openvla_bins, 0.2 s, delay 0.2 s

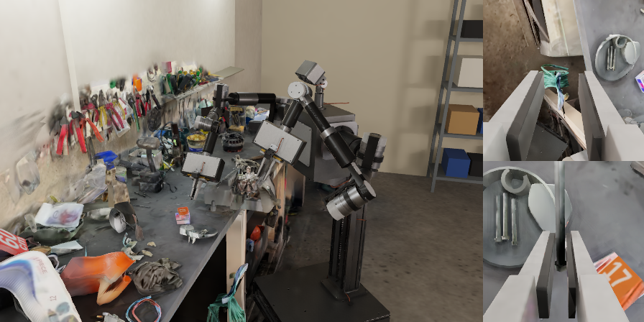R -182 135 1615, -27 92 -27, -92 -16 35, 6. L 69 45 1389, -43 87 23, -81 -48 32, 18. Camera 805, 0 -94 -34

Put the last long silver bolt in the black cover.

142 149 122 127 128 127 0 128 128 128 128 128 128 54
